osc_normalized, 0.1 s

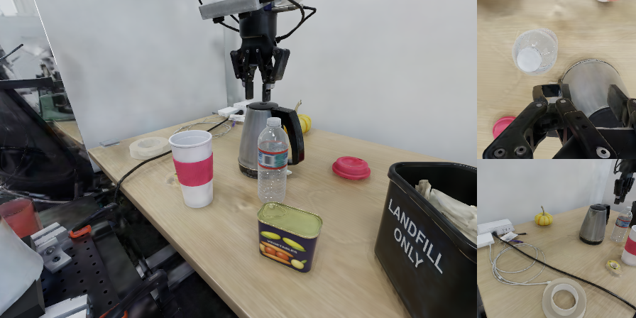R 512 -48 228, -3 -2 -100, -7 100 -2, 46. Camera 133 -412 336, 59 68 -45, 74 -67 -3

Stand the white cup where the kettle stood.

[-0.063, 0.039, -0.005, -0.003, -0.001, 0.010, 0.15]
